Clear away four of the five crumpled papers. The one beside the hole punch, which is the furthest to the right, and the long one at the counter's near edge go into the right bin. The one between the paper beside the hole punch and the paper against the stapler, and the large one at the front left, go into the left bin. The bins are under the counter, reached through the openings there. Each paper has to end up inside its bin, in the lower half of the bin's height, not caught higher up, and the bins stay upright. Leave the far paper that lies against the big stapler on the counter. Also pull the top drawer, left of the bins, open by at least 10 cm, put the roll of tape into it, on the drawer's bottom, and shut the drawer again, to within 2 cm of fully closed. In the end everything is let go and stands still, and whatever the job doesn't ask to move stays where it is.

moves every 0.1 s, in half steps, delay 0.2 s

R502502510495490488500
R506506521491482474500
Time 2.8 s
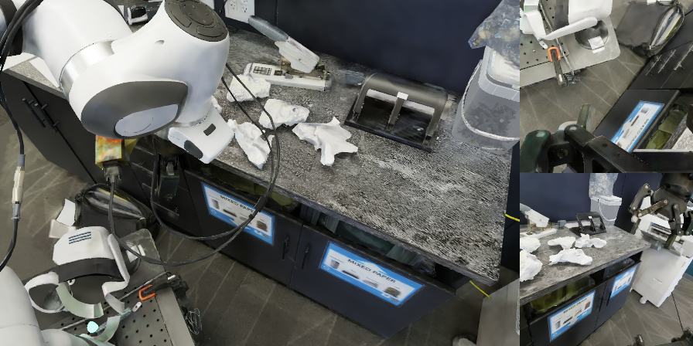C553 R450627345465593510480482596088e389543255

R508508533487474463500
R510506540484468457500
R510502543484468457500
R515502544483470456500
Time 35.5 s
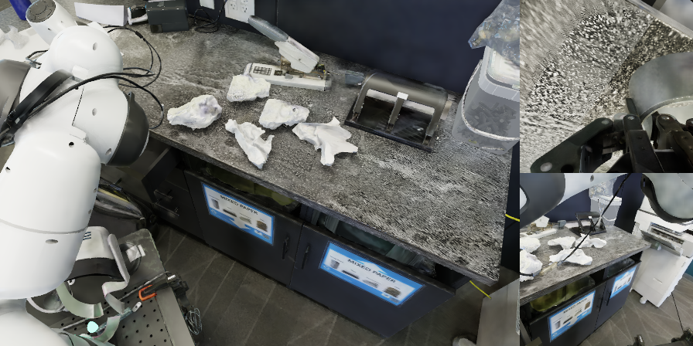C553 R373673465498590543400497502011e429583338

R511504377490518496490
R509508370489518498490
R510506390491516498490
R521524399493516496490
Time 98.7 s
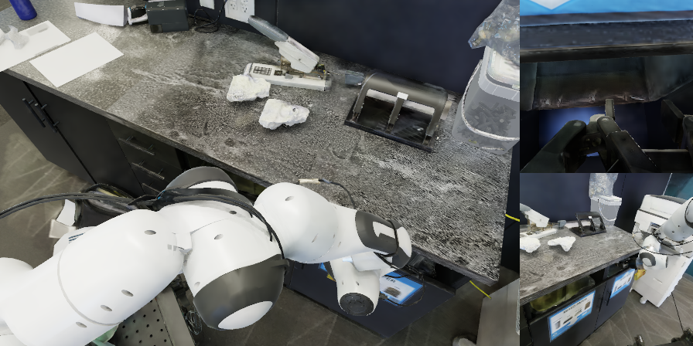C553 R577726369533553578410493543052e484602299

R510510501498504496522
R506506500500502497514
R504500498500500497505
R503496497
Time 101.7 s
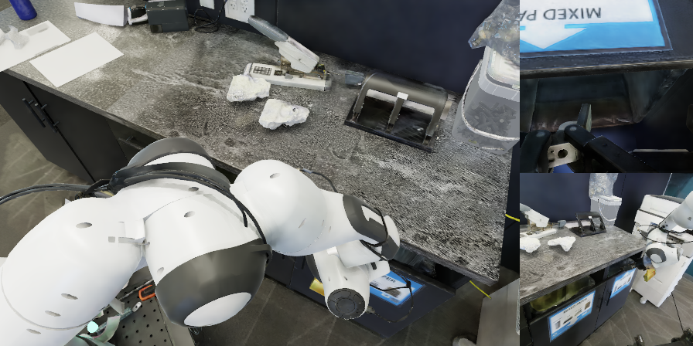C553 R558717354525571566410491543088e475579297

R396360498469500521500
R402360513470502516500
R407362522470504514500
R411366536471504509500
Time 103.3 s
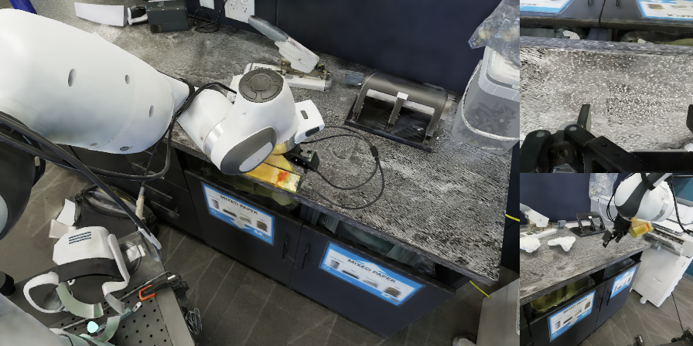C553 R514664382524594526411511543088e431545292

R479474567497510476500
R477472578498512472500
R487476568500510476500
R487486573501510474500
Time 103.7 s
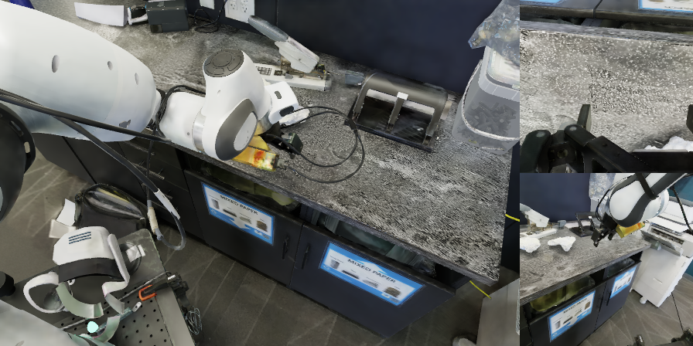C553 R506662390533592523412521544088e428545294

R490494579502510470500
R487500589502510464500
R496502575502510470500
R497508580503510469500
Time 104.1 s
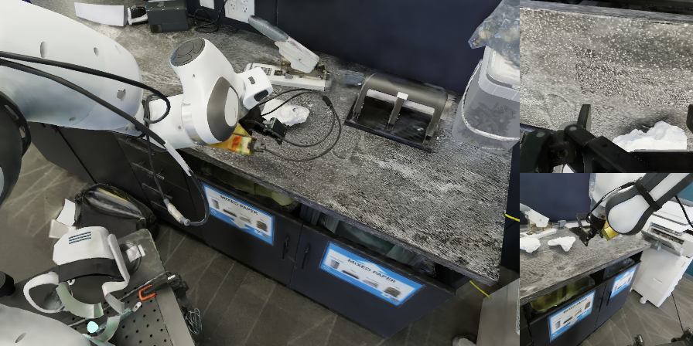C553 R499661399543587523415530544088e426546297

R502508584506510466500
R501508585507510461500
R504504575507508467500
R508502570508508470500
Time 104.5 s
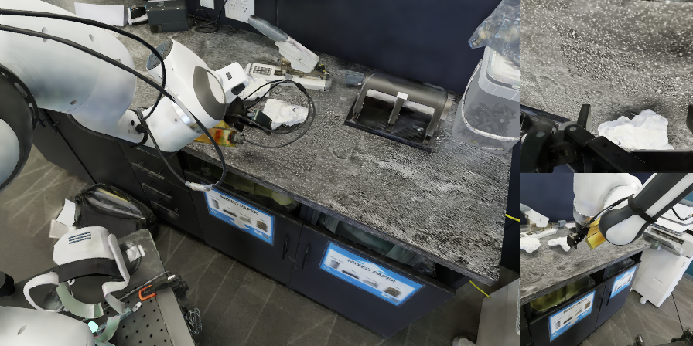C553 R494663408554581524420540545088e423548304

R513498564509508471500
R517494560508506472500e466532558
R515494556508506475500
R517492551508506475500
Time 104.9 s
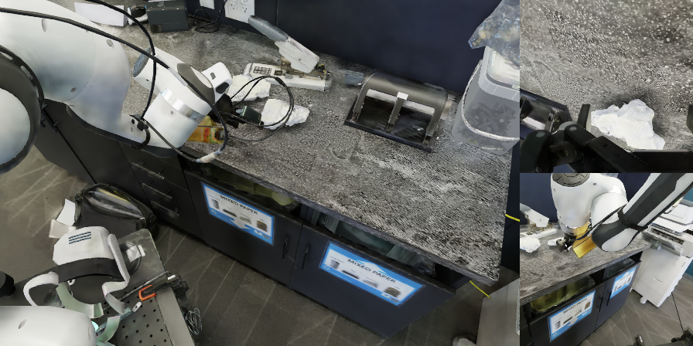C553 R491666414561575525424546546088e420551310

R516490548508506478500
R516488546508506478500
R517486544508504478500
R517486544508504478500
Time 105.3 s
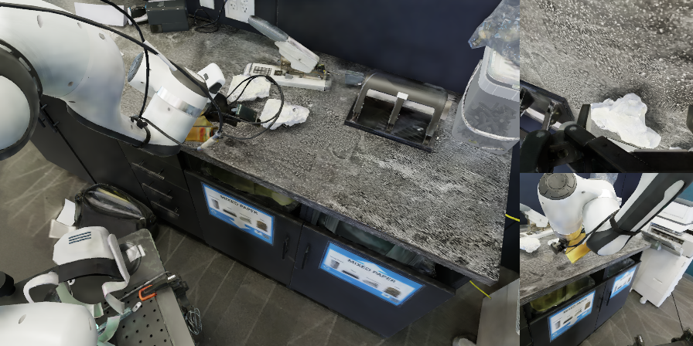C553 R489668417565572526427549547088e417553314

R517484541509504481500
R520482535509504484500
R521480531507504485500
R522480530506504487500
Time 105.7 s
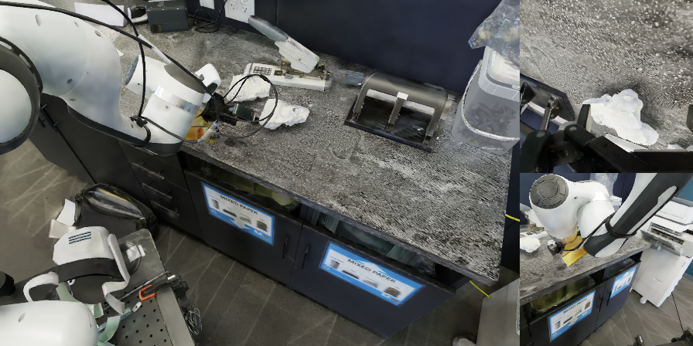C553 R489669420567569526429552547088e416555316

R522478527506504487500
R520480525506504487500
R516484524506504490500
R510492516505502494500
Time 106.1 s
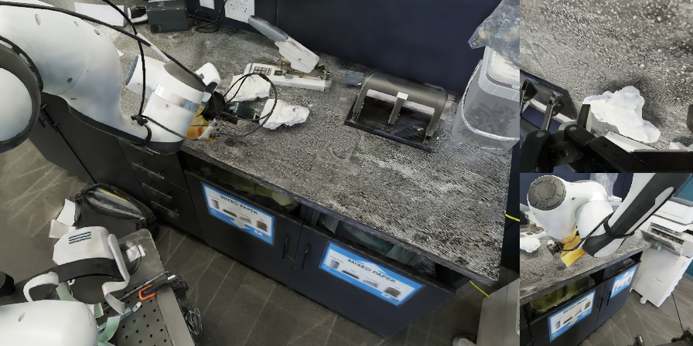C553 R490668421569567526430553548088e415555317

R505498510
hold
hold
hold
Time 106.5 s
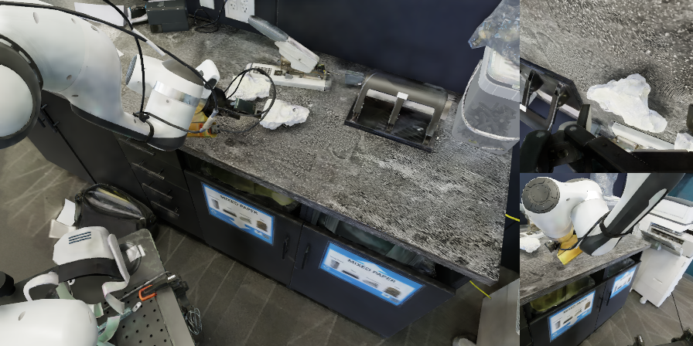C553 R491666424572564527433555550088e414557319

R498498496
R497498497
R497498497
R497498497
R497498497
R497498497
R497498497
R497498497
R497498497
R497498497
R497500497
R497502497
R498502496
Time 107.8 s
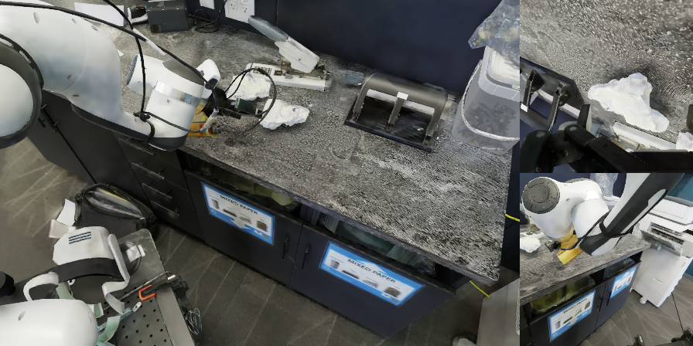C553 R492666424572564527433554551088e414557319

R498504496
R498504496
R497502497
hold
hold
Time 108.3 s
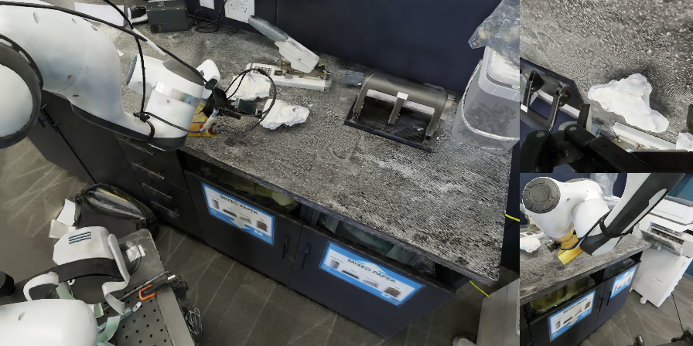C553 R491666424572564527433554550088e414557319

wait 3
R522520508
R544540517
R548544518498502499500
R557554528
R561558539
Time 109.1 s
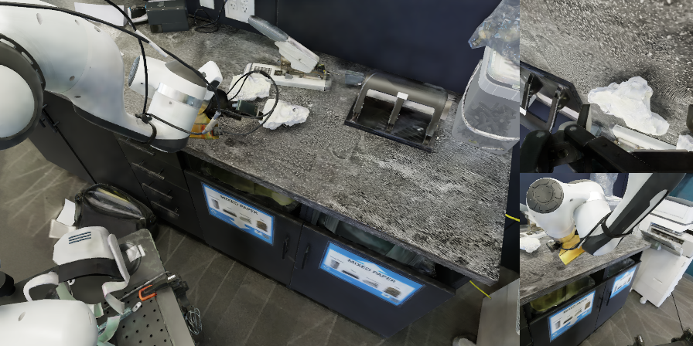C553 R494668422571565527432553551088e415558320

R556556546
R553554546
R543544542
R533534539
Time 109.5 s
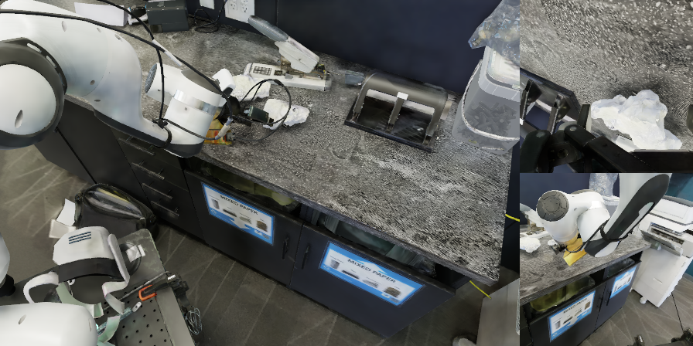C553 R501674424571565526432554550088e417562325

R521524534504500498460
R515518529504502498460
R510514525503502500460
R510512522503502500460
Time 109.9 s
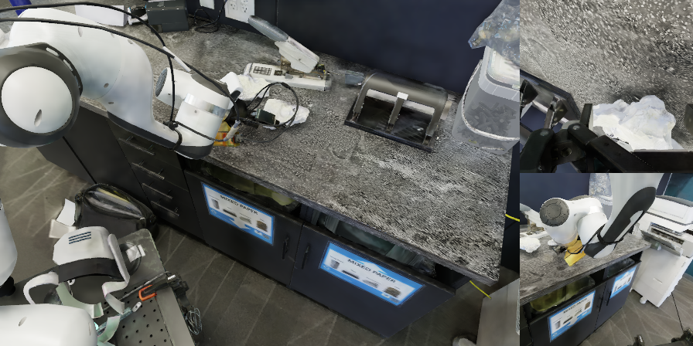C553 R504677426571565527432555549074e419566328

R510514522503502500460
R510514519503502500460
R508514518501502498460
R507512514501502498464
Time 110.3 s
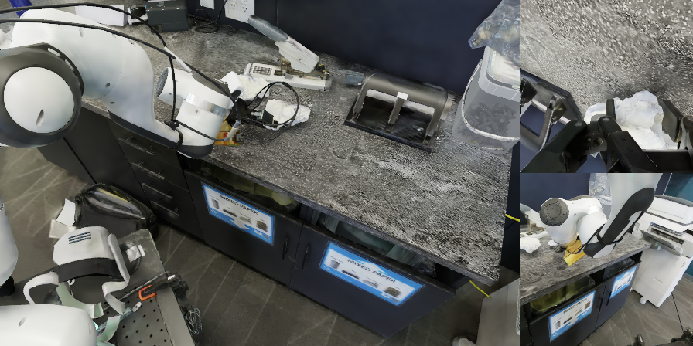C553 R504677427571565527432554550037e419567329

R503512508500502500464
R500510503500502500464
R498510499
R498510496
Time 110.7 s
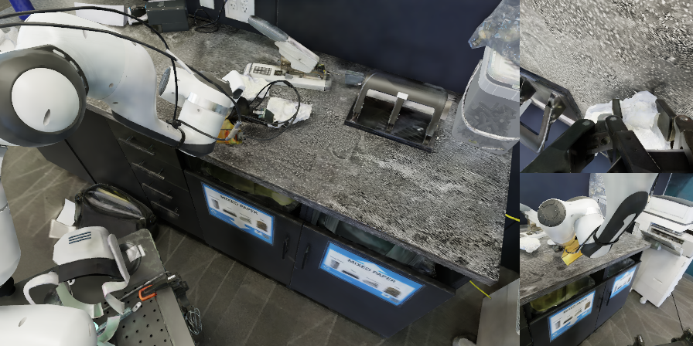C553 R505677429572564527433554551036e419568330

R497510495
R497510495
R498492493
R498476493
R492446485
R488418474
R488422471
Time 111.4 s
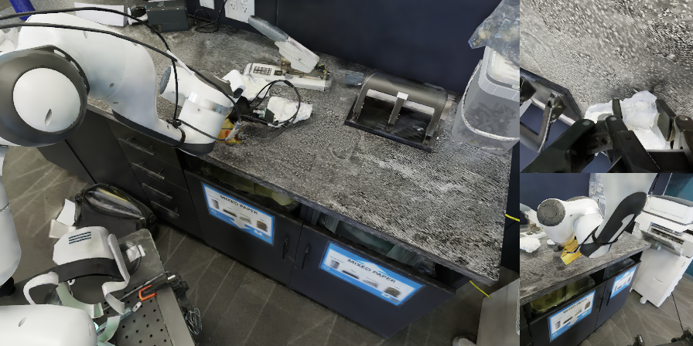C553 R506677430572564527433553552036e419568330

R488436468
R486462461
R486480461494502500490
R485486463493502499490
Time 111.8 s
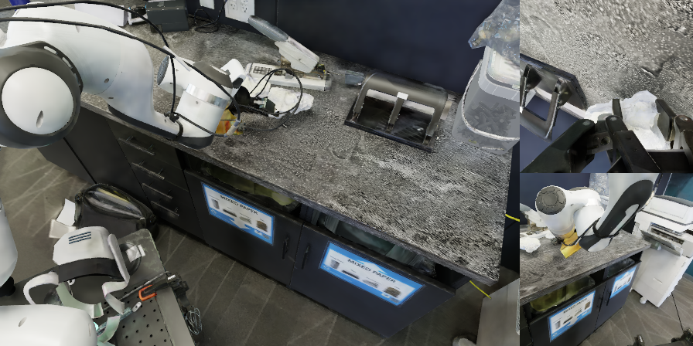C553 R506669431572563529433553552036e419565327

R485486466493502499490
R485482471
R489482480
R493486486
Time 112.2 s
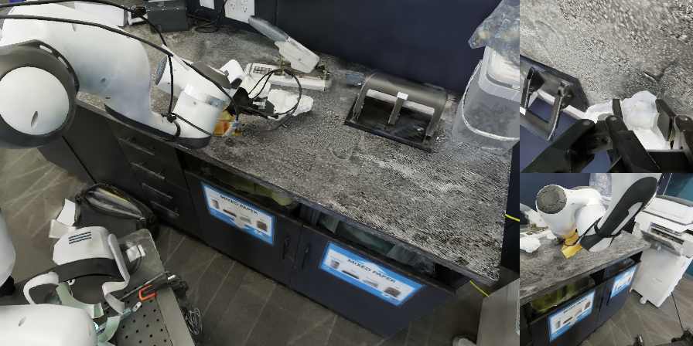C553 R505669429572564527433554551036e419564326

R499492492
hold
R503504503
R505504507
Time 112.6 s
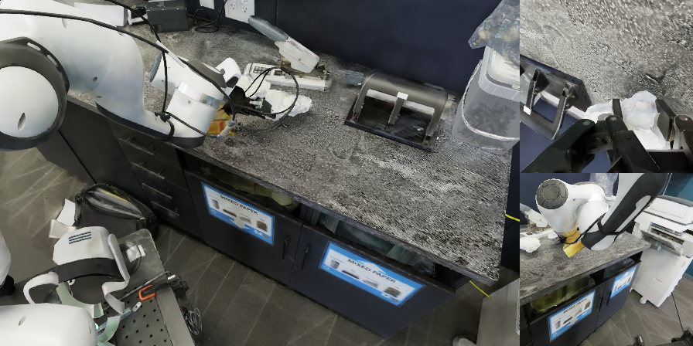C553 R503667426572564526433554551036e418561323

R505504507
R505504507
R505504507
R505504507
R505504507
R505502507
R503502508
R503500508
R503498508
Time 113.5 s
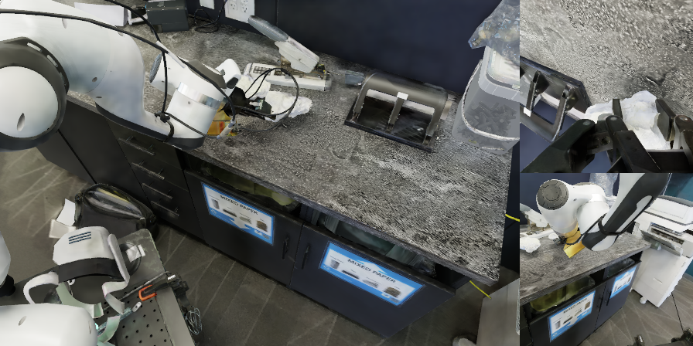C553 R503667426572564526433555550036e418561323

R503498505
R503500503
hold
hold
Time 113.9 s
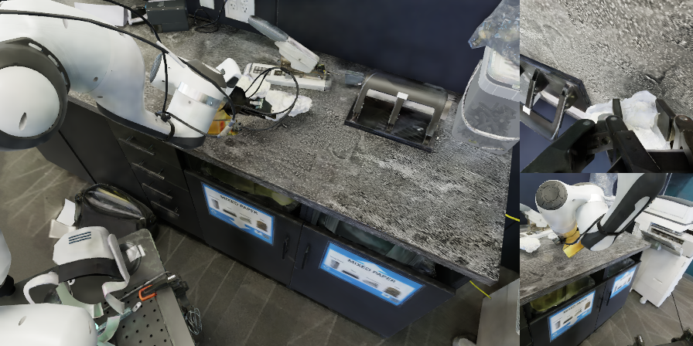C553 R504667426572564526433555550036e418561324

hold
hold
hold
hold
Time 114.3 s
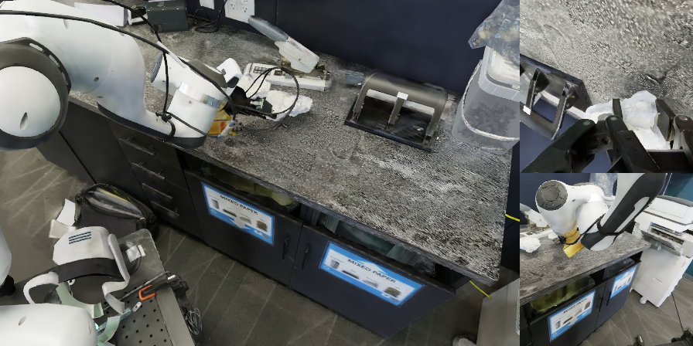C553 R504667426572564526433555550036e418561323

R484496476499500504490
R467492450498502506490
R457490434496504507490
R441484412495504509490
R433478397494504510490
R435478394494504510490
R434478387495506509490
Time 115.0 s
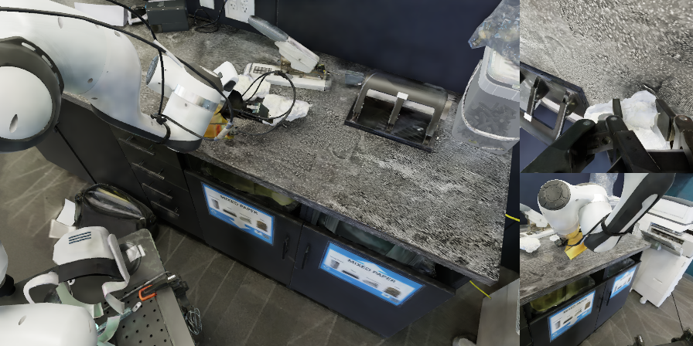C553 R500667420571566524432554551035e418557319

R433480384493506508490
R429484380493506508490
R442486402495504506490
R442486402496504507490
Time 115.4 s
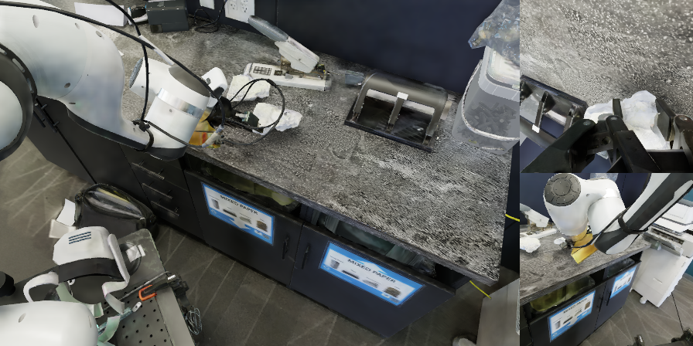C553 R494666410570568522432553551035e417551311

R443486398496504507490
R438486388496504507490
R447488409498502506490
R442488405
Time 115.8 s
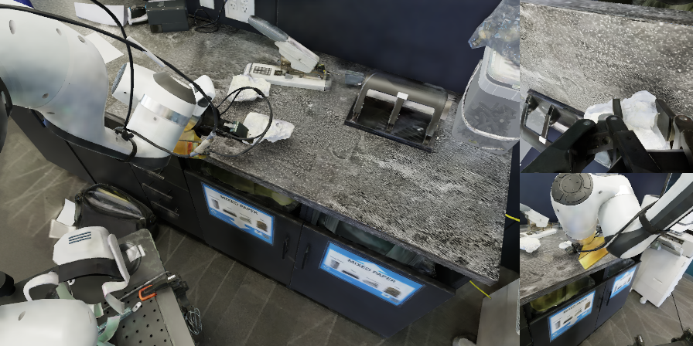C553 R487665398569570518432552552035e418546300

R442490399499502504490
R437492390496504505490
R445494410
R442498411
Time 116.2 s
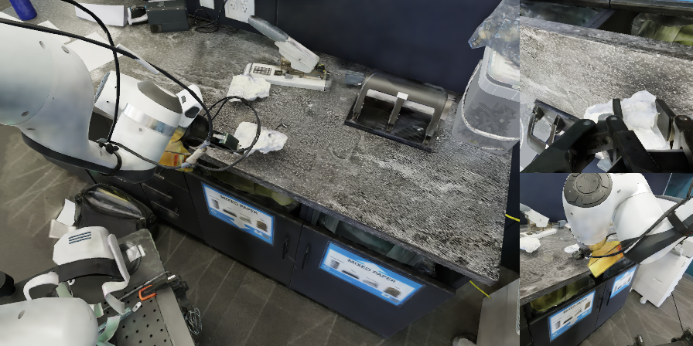C553 R481664387568571517433552552035e420542290

R441504407
R437510395497502503490
R445508413
R449522419499502504490
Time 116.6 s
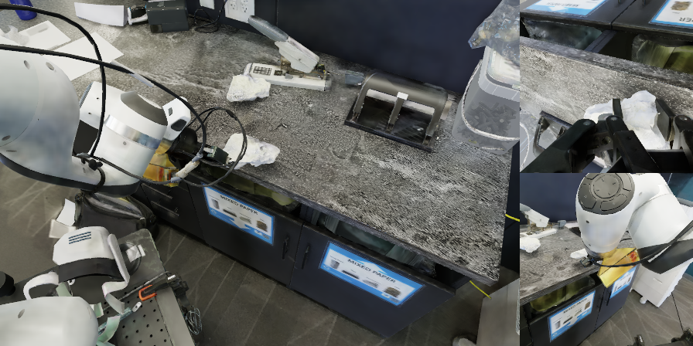C553 R476664379568572515433552553035e421540282

R452536421496500505490
R453548420496500505490
R459566431495500503490
R466578444495500503490e486502535
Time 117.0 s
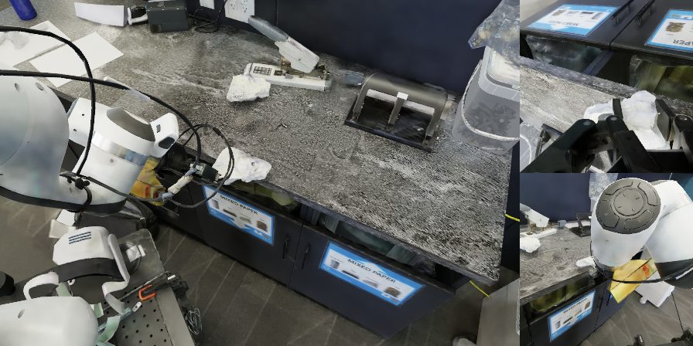C553 R470669368566574513432551553035e422540276

R471582460493500505490
R481596479493498505490
R492606491495496503490
R498600499496496502490
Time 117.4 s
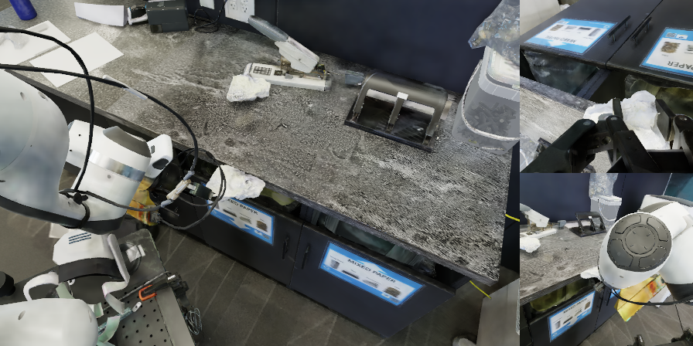C553 R467677362566574512432552552035e421540279

R509598521500494500490
R515594537503490497490
R516586543504490498490
R522584551507488495490
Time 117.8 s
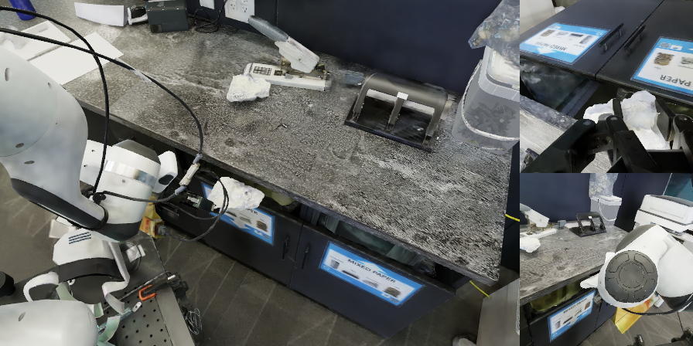C553 R468690362566574513431552551035e418543293

R526580562508486494490
R526572562511486494490
R528570566511486494490
R529570570514486493490
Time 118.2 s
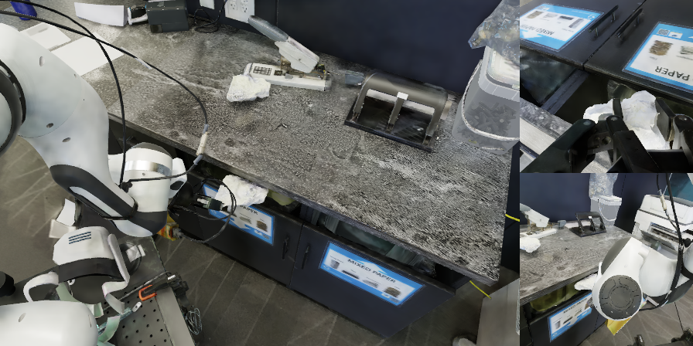C553 R472699370568570521430553549035e416550309

R528564566512486495490
R532564567514488493490e514568576
R535564570515488492490
R538564572515486492490
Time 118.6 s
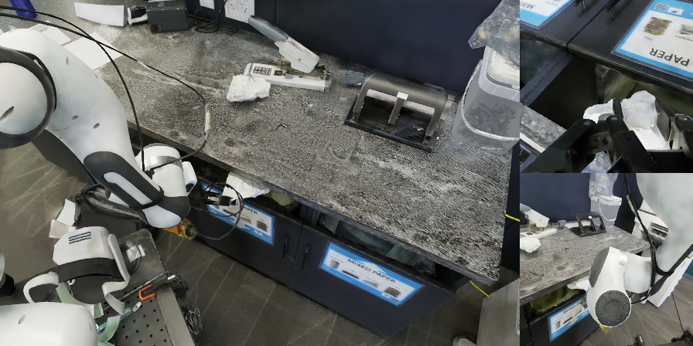C553 R477708381569565532429552547035e415560323

R528550553511490494490
R528550556511490494490
R529550562512490492490
R529548565513488490490
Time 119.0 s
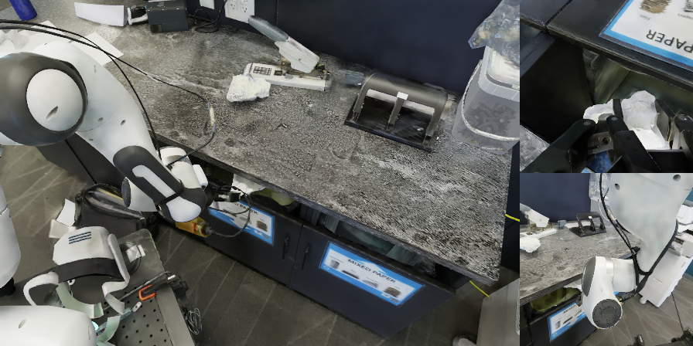C553 R481715390569561539428552547035e417568330

R532548564513488490490
R530544557512490492490e527560533
R525538551511492494490e527552526
R520528538508494497490
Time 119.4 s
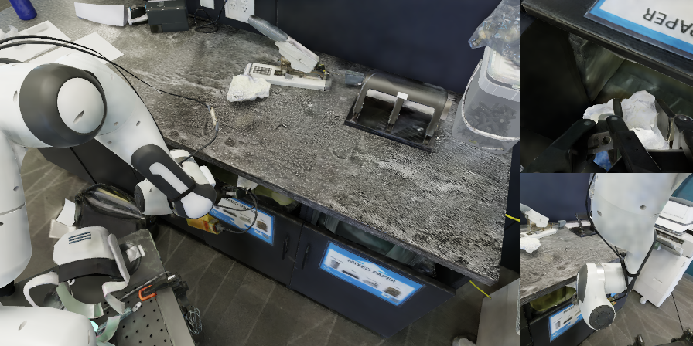C553 R486721400569554548428552546035e419577337

R517520533505494497490
R513512527505494497490
R510508525505494497490
R509508521505496497490
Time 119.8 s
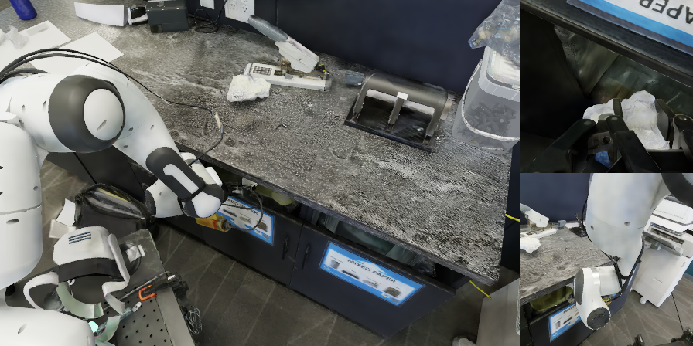C553 R489725406569551552428551546035e422583340

R508508518504496495490
R507508517503496497490
R507508517503496497490e519514503
R507508514e520510501
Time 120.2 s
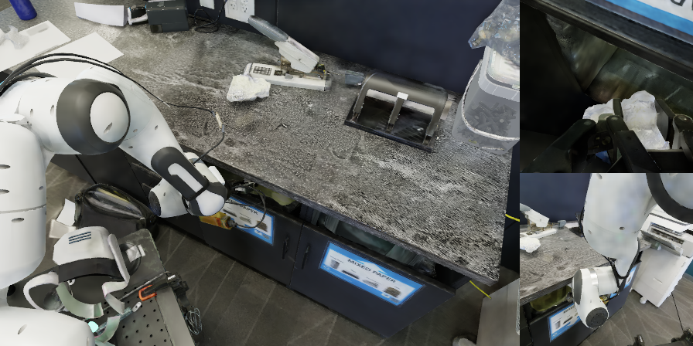C553 R490726409569549554427551546035e423585341

R506506508503498497540
R504504501500498497540
R501502498500498497540
R498500499498498499540
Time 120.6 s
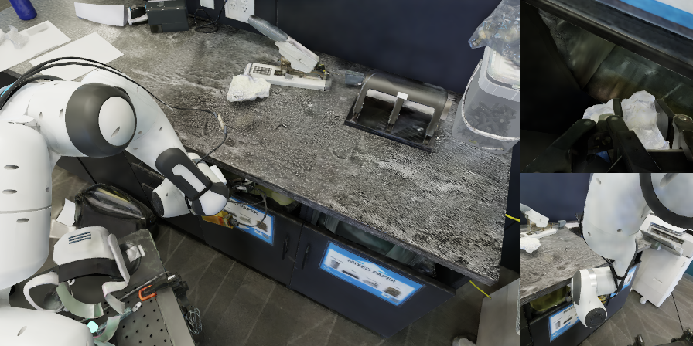C553 R491727411569547556427551547043e424587341

R498500499498498499531
R500500497498498499523
R501498496498498499514
R501498496498500499505
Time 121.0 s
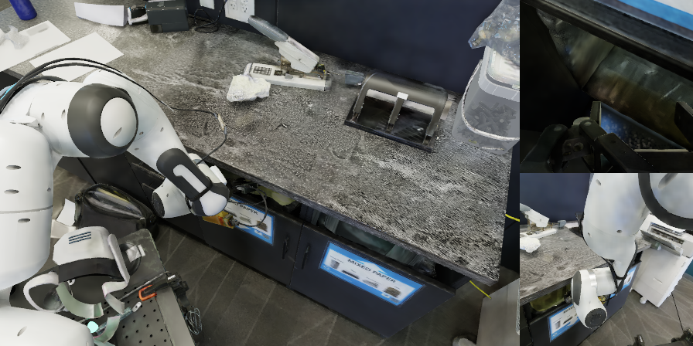C553 R491727411568547556427551546075e425587341

R501498496
hold
hold
hold
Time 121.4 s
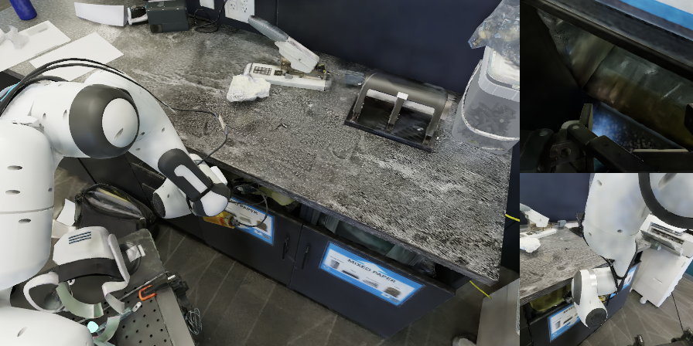C553 R491727411568547556427551546085e425587341

R500498497
R500498497
R500498497
R500498497
R500498497
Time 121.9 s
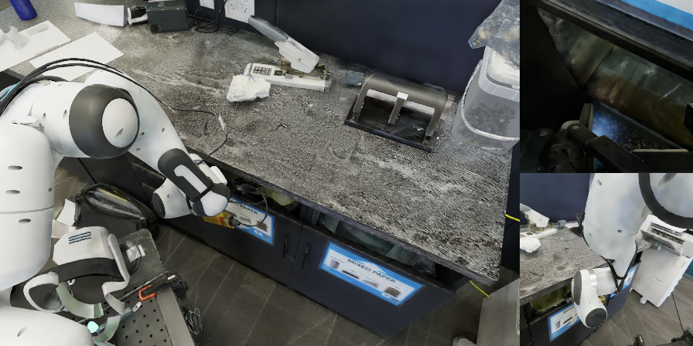C553 R491727411568547556427551545085e425587341

R500498497
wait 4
R489486480500502503500
R479474463503502505500
R467466440499502510500
R458460427497502516500
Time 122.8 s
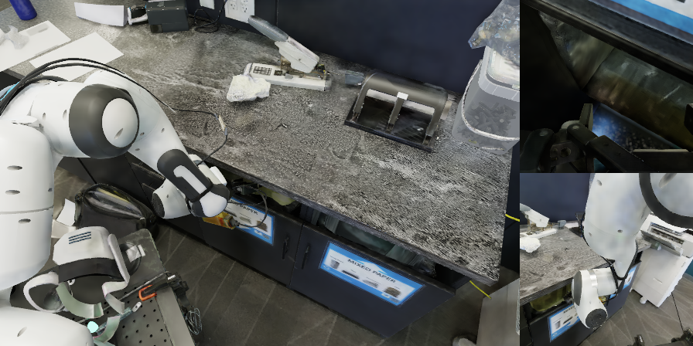C553 R491727409568548555427551546085e425585340

R451452418491502519500e509410444
R449448419486500525500e512404434
R452448424483500525500
R462448433483498523500
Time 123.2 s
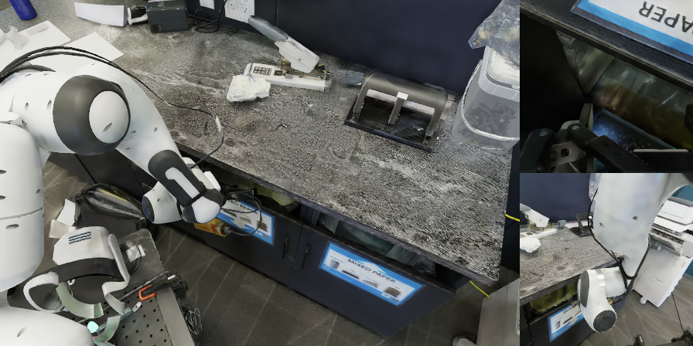C553 R486724400567552552426550545085e425579336

R470452443486498519500
R477462451488496516500
R480470459488498514500
R485476466490498512500
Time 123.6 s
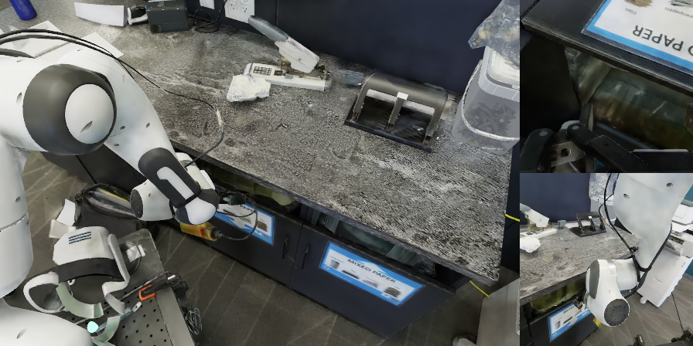C553 R481718391562563547422545542085e426568329

R489480472492498509500
R494482476492498509500
R496484478493498508500
R497482479493500508500
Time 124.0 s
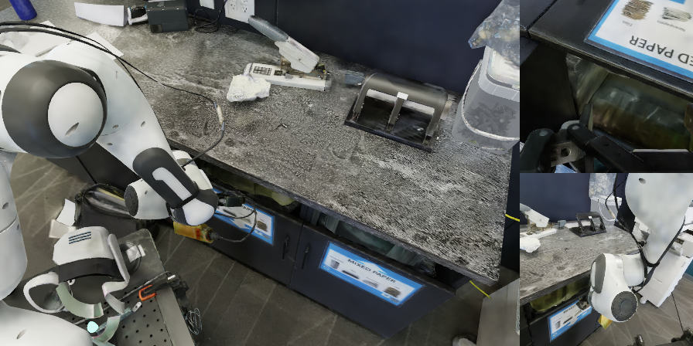C553 R478715386558568545419544540085e426564325

R497482479495500509500
R499484483496500507500e508482478
R502488489498500506500
R502490491
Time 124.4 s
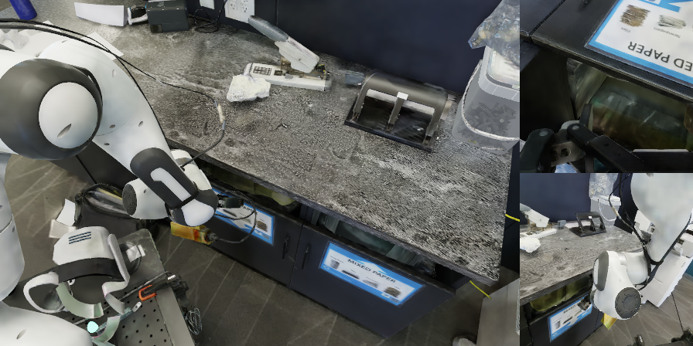C553 R477714384557570544418543539085e426562323

R501494496
R498494499
R497494500
R500494500
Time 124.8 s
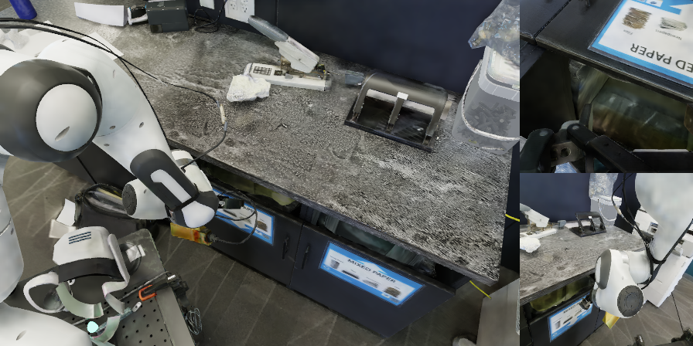C553 R477713383557570543418542539085e427561321

R502496501
hold
hold
hold
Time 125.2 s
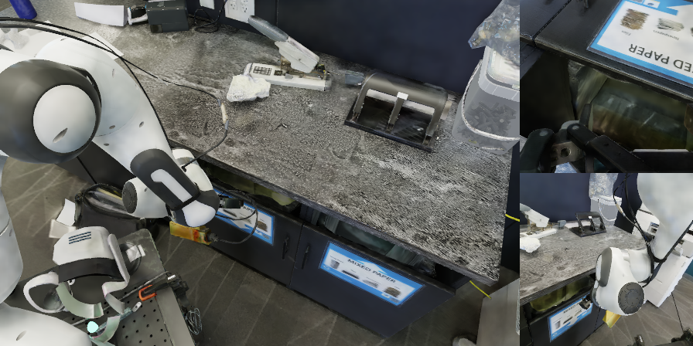C553 R477712382556571543418541539085e427560321

hold
hold
hold
hold
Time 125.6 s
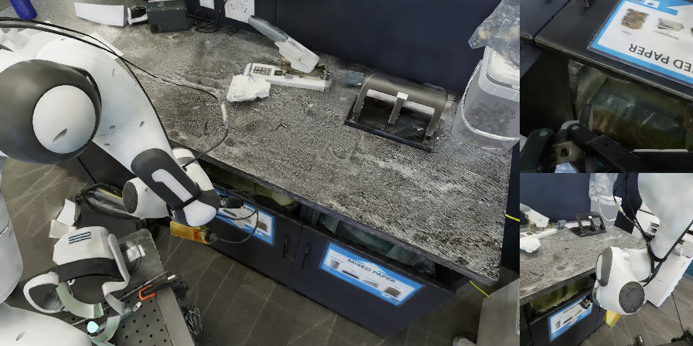C553 R477712382555571543417541538085e427560321

hold
hold
hold
hold
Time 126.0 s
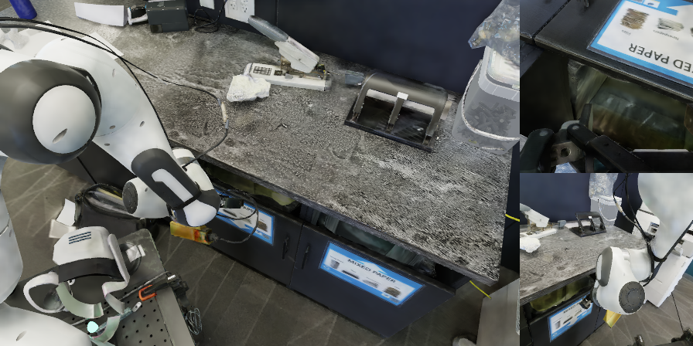C553 R477712382555571543417541538085e427560321

hold
hold
hold
hold
